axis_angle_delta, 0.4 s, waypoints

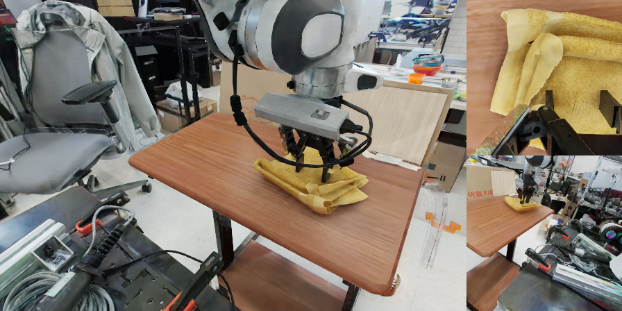R 603 -143 31, 3 0 -100, -1 100 0, 52. Camera 191 -323 349, 61 58 -53, 66 -75 -6

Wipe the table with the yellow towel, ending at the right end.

position: -1.5 -4.4 -1.8; rotation: 0.15 0.99 0.01 2.2; gripper: 5.2
